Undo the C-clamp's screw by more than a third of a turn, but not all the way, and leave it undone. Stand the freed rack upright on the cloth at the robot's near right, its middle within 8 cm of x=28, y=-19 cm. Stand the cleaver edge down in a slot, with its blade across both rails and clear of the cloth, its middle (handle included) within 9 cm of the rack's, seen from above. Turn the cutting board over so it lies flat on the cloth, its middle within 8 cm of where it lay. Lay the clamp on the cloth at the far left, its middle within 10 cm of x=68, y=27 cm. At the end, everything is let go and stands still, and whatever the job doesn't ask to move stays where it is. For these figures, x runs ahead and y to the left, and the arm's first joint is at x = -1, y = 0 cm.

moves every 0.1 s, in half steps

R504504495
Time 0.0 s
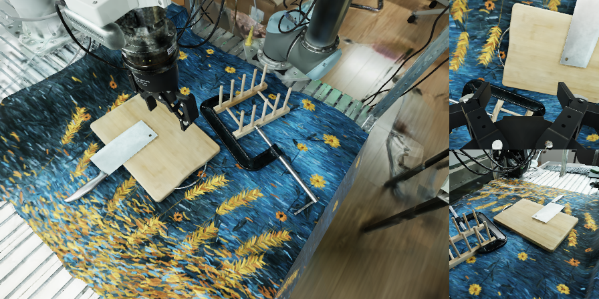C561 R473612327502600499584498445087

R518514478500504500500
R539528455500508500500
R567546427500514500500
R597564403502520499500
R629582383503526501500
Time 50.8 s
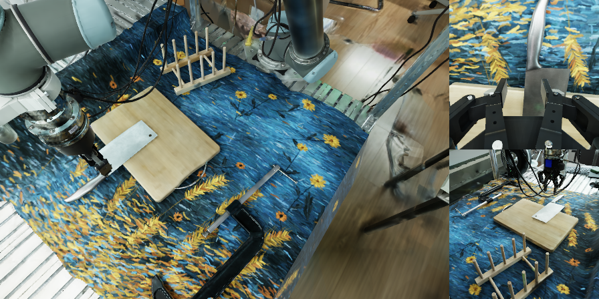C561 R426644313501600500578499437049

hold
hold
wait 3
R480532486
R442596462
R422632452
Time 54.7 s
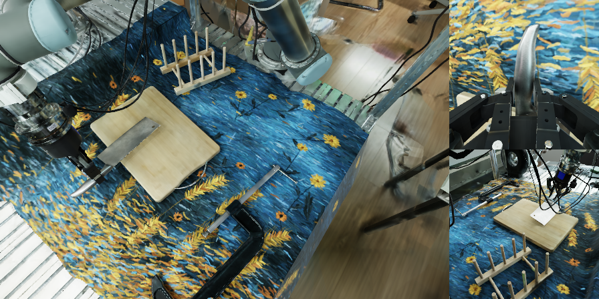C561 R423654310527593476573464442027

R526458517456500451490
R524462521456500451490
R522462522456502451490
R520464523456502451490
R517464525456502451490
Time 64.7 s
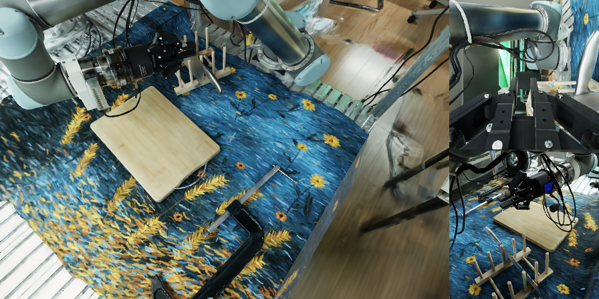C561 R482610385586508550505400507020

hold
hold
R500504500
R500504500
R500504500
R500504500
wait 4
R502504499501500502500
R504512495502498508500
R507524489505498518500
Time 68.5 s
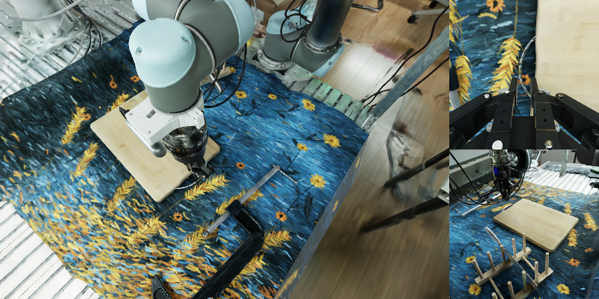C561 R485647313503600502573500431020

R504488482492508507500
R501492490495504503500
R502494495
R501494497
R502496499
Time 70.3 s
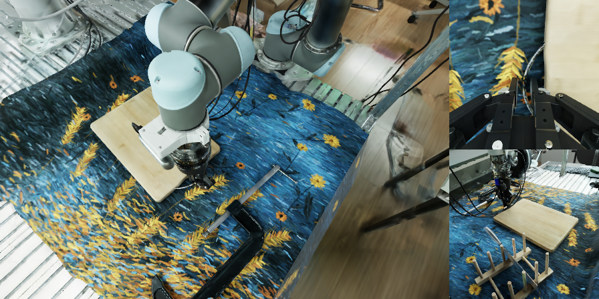C561 R485660311501600500572499430020

R498506501
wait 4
R500496500
hold
hold
hold
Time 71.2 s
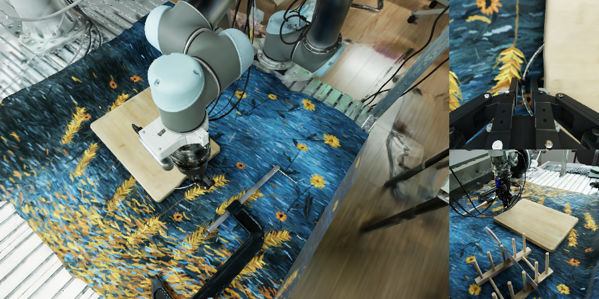C561 R485661311501600500572499430020

R500498500500498500480
R500498500500498500480
R500500500500498500480
hold
R500500500500500500491
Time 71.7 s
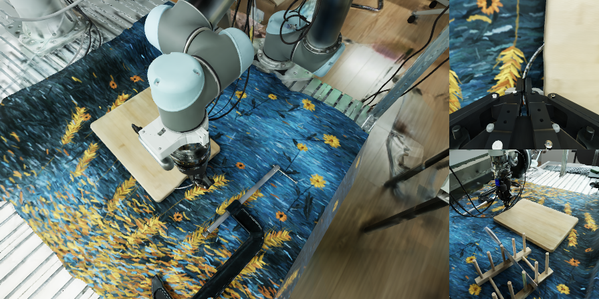C561 R485661311501600500572499431006

R500500500500500500495
R500500500500500500495
R500500500500500500495
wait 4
R499482498496500498495
R501464497492500493495
R501426497484500484495
R501390497475500475495
R501362497468500468495
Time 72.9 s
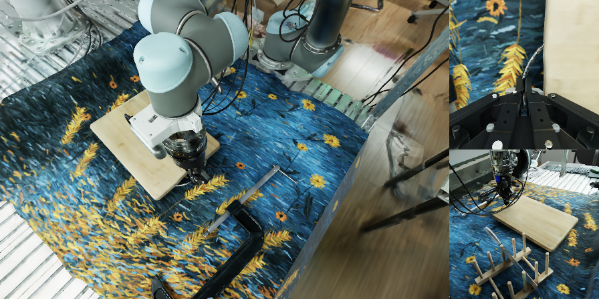C561 R485654311507600494572491431006

R502342496463500463495
R502330496461502460495
R502324496458502459495
R502320496457502457495
R502320496456500456495
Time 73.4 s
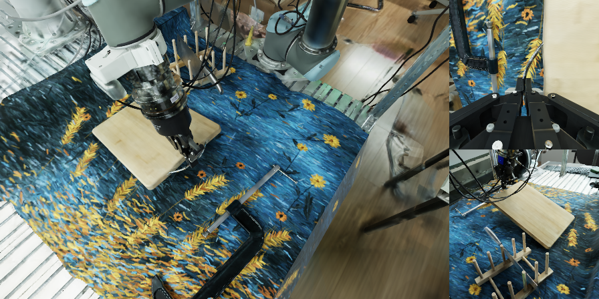C561 R485629311527593475567463435005

R502322495456500456495
R503326494456500456495
R502332492455500454495
R501340493455500454495
R501350493455500454495
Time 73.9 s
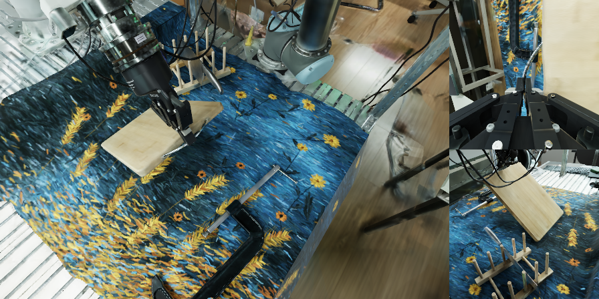C561 R486604311548576456555435447005

R499358494455500454495
R499368494455502454495
R499378494455502454495
R498390492455502454495
R498400492455502454495
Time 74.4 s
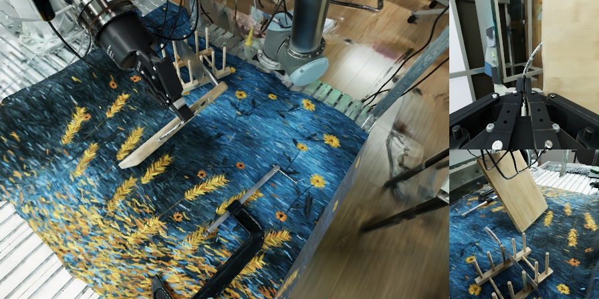C561 R487585310564551442537414465005

R496410493455502454495
R496420493455502454495
R494432494455502454495
R494442494457502453495
R495456496457502453495
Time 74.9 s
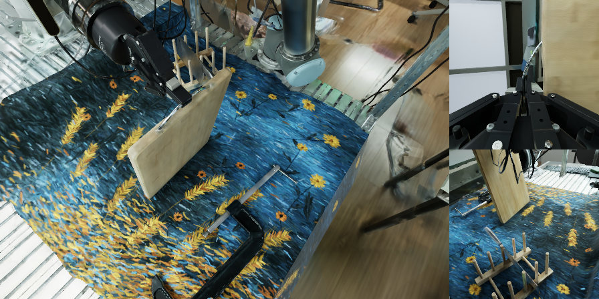C561 R487574309572523434516403485005

R495468496457502453495
R494480497457502453495
R494488497457502453495
R495494498469502465495
R495498498479500475495
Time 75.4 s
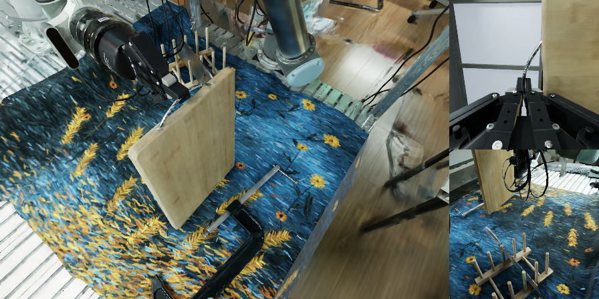C561 R487570309573488432492401508005

R497498499489500485495
R499500498495500491495
hold
hold
hold
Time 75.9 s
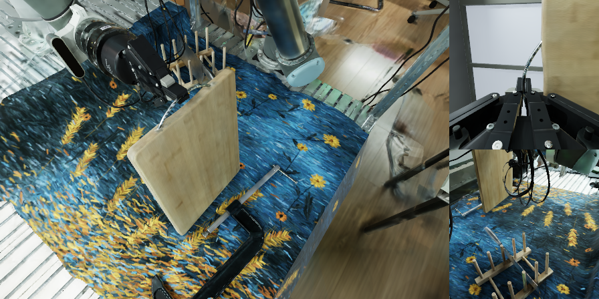C561 R486570309572483433487402512005

hold
hold
hold
hold
hold
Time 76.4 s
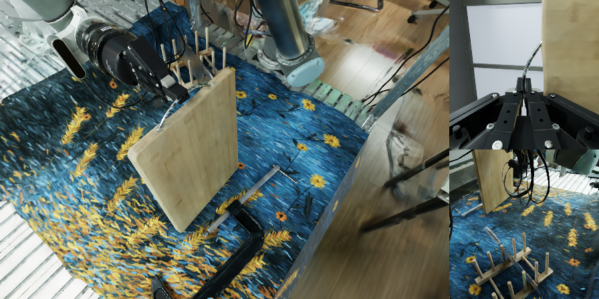C561 R487570309572482433486402512005

hold
hold
R493506508
R486512515501500502495
R478512522503500505495
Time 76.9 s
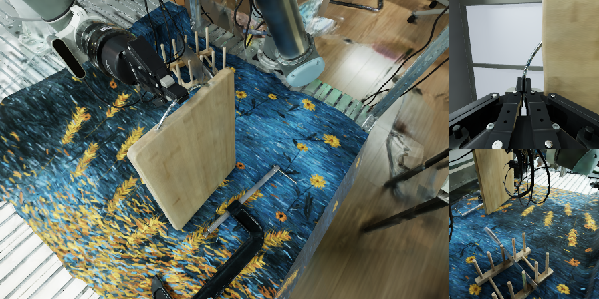C561 R486571309572482433487402511005

R472512527507500508495
R467512530508500509495
R465512531510500513495
R465512531510500513495
R465512531511500515495
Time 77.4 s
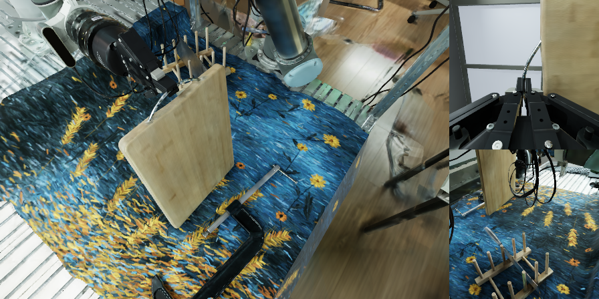C561 R481572314572489432491401507005

R464514534512500514495
R464514534513500515495
R464514534514500517495
R464514534517500518495
R465514536517498518495
